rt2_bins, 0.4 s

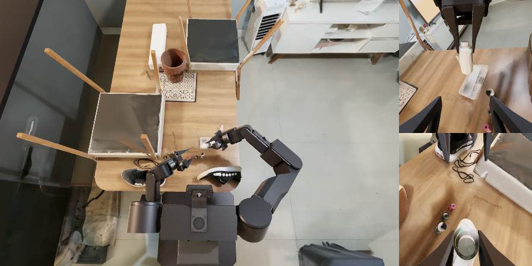R 367 -52 194, -15 79 -59, 83 43 36, 25. L 310 52 204, 57 -75 -34, -80 -42 -43, 54. Camera 50 6 1293, 33 -1 -94, 1 -100 1

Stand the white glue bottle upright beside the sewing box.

0 149 102 109 106 137 114 203 119 147 139 128 127 128 114
